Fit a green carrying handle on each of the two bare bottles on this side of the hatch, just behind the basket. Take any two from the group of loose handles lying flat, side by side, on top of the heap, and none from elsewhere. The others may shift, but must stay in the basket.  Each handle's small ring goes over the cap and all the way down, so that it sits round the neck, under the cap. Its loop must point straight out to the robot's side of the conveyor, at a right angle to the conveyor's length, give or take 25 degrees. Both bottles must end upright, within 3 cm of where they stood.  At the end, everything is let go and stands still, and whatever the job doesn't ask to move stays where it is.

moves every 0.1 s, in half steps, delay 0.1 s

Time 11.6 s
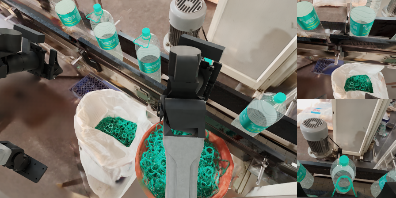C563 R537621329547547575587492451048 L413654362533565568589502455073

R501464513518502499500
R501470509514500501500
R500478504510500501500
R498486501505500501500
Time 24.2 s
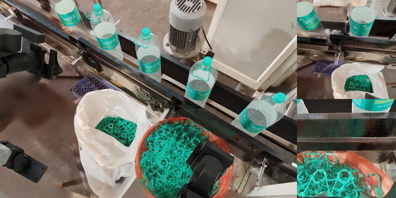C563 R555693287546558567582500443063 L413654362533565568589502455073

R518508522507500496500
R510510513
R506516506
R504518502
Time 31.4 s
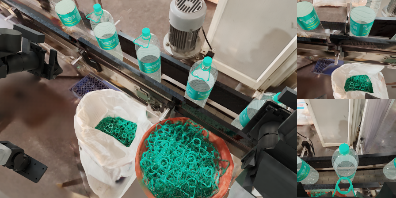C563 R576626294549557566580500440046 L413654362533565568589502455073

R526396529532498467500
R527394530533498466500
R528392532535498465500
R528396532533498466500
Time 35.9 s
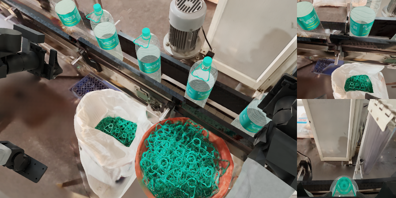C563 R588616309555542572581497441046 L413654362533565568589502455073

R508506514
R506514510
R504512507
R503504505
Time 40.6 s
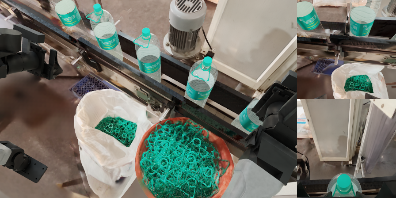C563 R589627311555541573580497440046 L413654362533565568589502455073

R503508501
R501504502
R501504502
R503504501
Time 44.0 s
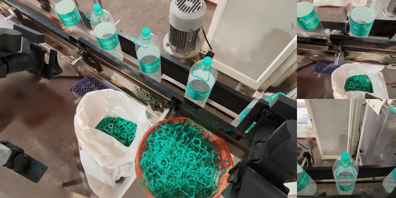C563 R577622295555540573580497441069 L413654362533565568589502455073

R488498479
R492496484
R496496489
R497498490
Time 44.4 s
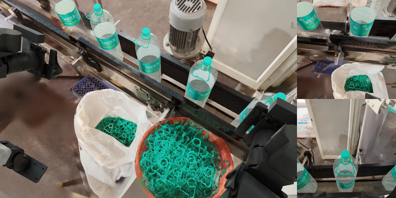C563 R575622293555540573581497441069 L413654362533565568589502455073

R498498492
R498496492
R498496492
R497496495
hold
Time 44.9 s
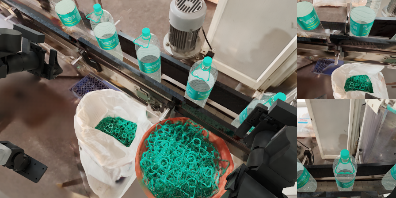C563 R575622292555540573581497441069 L413654362533565568589502455073

hold
hold
hold
hold
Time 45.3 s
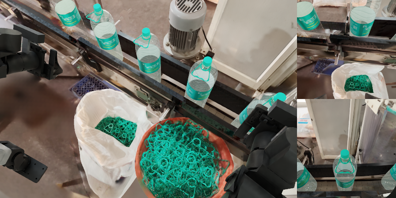C563 R575621292555540573581497441069 L413654362533565568589502455073

hold
hold
hold
hold
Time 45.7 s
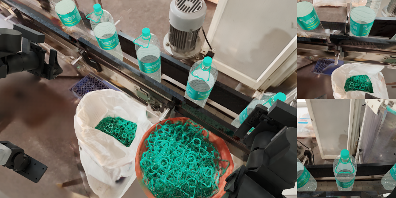C563 R575621292555540573581497441069 L413654362533565568589502455073

hold
hold
hold
hold
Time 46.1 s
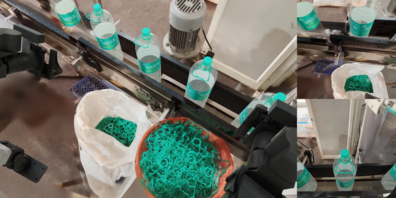C563 R575621292555540573581497441069 L413654362533565568589502455073

hold
hold
hold
hold
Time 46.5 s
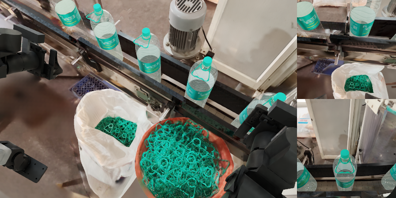C563 R575621292555540573581497441069 L413654362533565568589502455073

done
